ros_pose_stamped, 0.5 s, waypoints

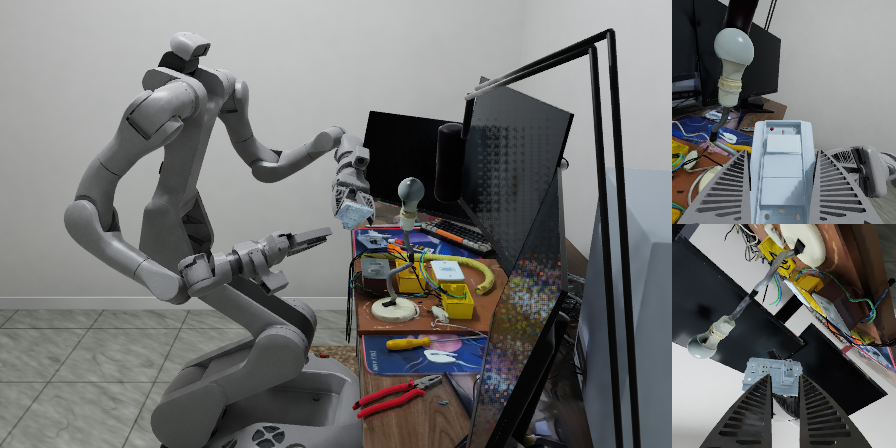R 209 -131 209, 76 65 9, -42 59 -69, 34. L 281 -77 248, 15 -94 -30, -91 -25 33, 87. Base. Camera 430 -1536 760, -12 93 -34, 99 13 0
right_pose: {position: {x: 0.2090, y: -0.1305, z: 0.2085}, orientation: {x: -0.454, y: 0.500, z: -0.021, w: 0.737}}
right_gripper: {position: 0.0340}
left_pose: {position: {x: 0.2813, y: -0.0772, z: 0.2481}, orientation: {x: 0.694, y: -0.410, z: 0.376, w: 0.457}}
left_gripper: {position: 0.0871}
base: {forward: 0.0000, left: 0.0000, turn_left: 0.000}

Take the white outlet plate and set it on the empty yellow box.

right_pose: {position: {x: 0.1988, y: -0.1406, z: 0.2097}, orientation: {x: -0.454, y: 0.497, z: -0.022, w: 0.739}}
right_gripper: {position: 0.0356}
left_pose: {position: {x: 0.3506, y: -0.0107, z: 0.2186}, orientation: {x: 0.697, y: -0.540, z: 0.321, w: 0.347}}
left_gripper: {position: 0.0802}
